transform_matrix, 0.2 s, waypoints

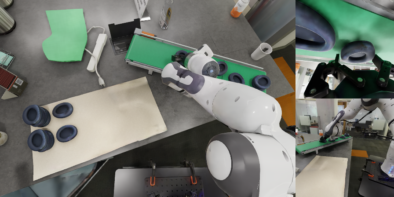R 786 -70 97, 67 1 -74, -3 100 -1, 88. Camera 291 202 818, 32 -9 -94, -1 -100 9
matrix: -0.743 -0.028 0.669 0.786 -0.026 1.000 0.014 -0.070 -0.669 -0.007 -0.743 0.097; gripper: 0.088

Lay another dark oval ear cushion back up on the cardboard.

matrix: -0.744 -0.027 0.668 0.787 -0.022 1.000 0.015 -0.070 -0.668 -0.003 -0.744 0.097
